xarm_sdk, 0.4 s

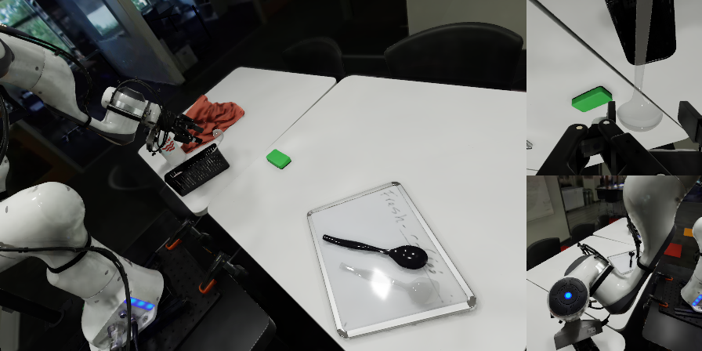R 487 355 191, 45 -31 -84, 65 75 7, 64. Camera 222 -619 684, 30 71 -64, 66 -64 -40
arm.set_servo_cartesian([487.4, 354.8, 191.3, 175.0, 32.8, 136.3])
arm.set_gripper_position(618)

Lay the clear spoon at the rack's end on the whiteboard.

arm.set_servo_cartesian([510.9, 341.1, 150.3, 174.0, 32.7, 135.5])
arm.set_gripper_position(534)
